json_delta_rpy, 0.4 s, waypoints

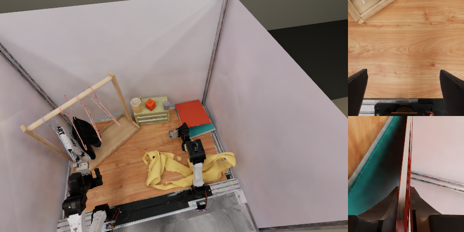R 522 -345 73, 95 2 -30, 30 3 95, 11. L 173 303 282, 76 0 -65, 1 -100 0, 87. Camera -198 -96 1334, 54 -12 -83, -22 -98 0

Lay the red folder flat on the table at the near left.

{"right": {"position": {"x": -33.7, "y": -12.9, "z": 80.0}, "rotation": {"roll": 1.3, "pitch": -7.2, "yaw": -1.6}, "grip": 0.00}, "left": {"position": {"x": -0.1, "y": 0.1, "z": -0.3}, "rotation": {"roll": 0.0, "pitch": 0.1, "yaw": 0.0}}}
